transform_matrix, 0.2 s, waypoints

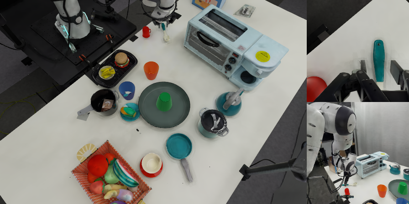R 346 366 26, -24 24 -94, 66 75 3, 44. Camera 926 -401 880, -29 35 -89, 76 66 1
matrix: -0.716 0.657 -0.236 0.346 0.612 0.754 0.239 0.366 0.335 0.027 -0.942 0.026; gripper: 0.044

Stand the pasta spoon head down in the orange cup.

matrix: -0.719 0.645 -0.261 0.339 0.606 0.765 0.219 0.372 0.340 -0.001 -0.940 0.016; gripper: 0.045
